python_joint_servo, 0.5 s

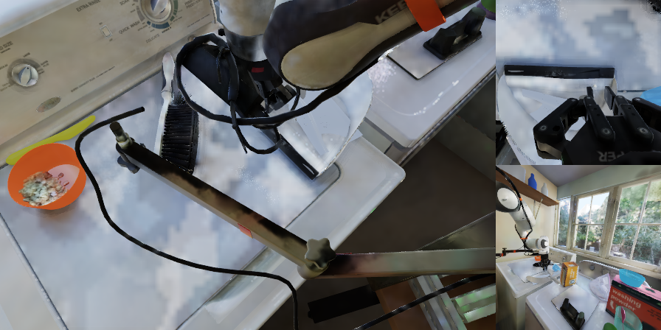R joints 38 25 11 -112 -18 132 124, 423 -421 49, -15 -6 -99, 44 -90 -1, 22. Camera 566 -62 533, -13 -44 -89, -96 28 0
arm.servo_j([0.659, 0.433, 0.184, -1.962, -0.316, 2.299, 2.163])
arm.gripper.move(0.022)

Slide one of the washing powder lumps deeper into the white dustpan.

arm.servo_j([0.662, 0.460, 0.176, -1.967, -0.328, 2.330, 2.172])
